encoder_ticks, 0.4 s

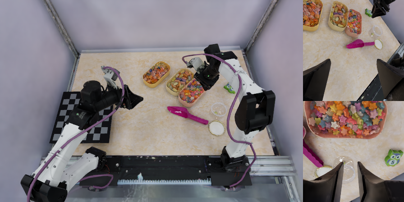R joints 12 102 92 -63 -6 -38, 367 -230 146, 24 17 -96, 77 -64 8, 26. L joints -21 48 47 -18 27 -20, 240 125 273, 63 -72 -29, -57 -68 47, 86. Camera -171 20 953, 49 3 -87, 1 -100 -4
2181,3211,3090,1333,1983,1614,26,1813,2595,2586,1844,2354,1819,86

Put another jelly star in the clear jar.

2258,3352,3134,1327,1958,1501,26,1813,2595,2586,1844,2354,1819,86
